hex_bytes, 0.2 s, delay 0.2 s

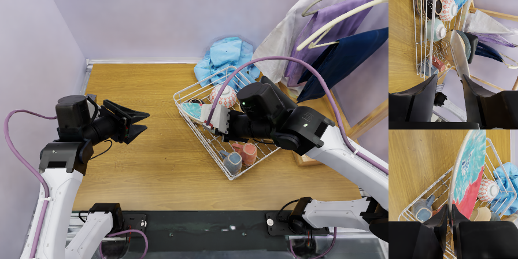R 83 583 334, -63 67 39, 11 -42 90, 6. L -150 576 357, 51 48 71, 27 -88 39, 41. Camera 853, 0 87 49, 100 0 0

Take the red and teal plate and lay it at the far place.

7B77FE8CD81382564FFFF8018057FE800800800898
